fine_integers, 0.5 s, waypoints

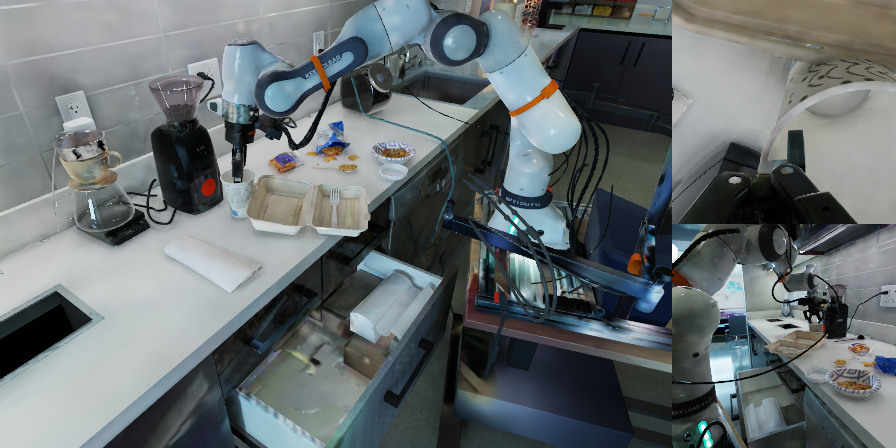R 728 269 103, 15 6 -99, -43 90 -1, 49. Camera 173 1139 630, 26 -79 -56, -95 -31 0
72778,26878,10321,-6539,29145,347,4929

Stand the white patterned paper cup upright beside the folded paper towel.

72830,26882,9801,-6526,29090,357,4918
